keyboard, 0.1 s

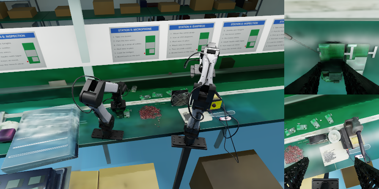R 361 599 911, 5 88 47, 99 1 -12, 94. L -166 880 883, -2 99 14, 99 -1 16, 43. Camera 902, 0 63 78, 100 0 0

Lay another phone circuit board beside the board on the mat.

L> x10
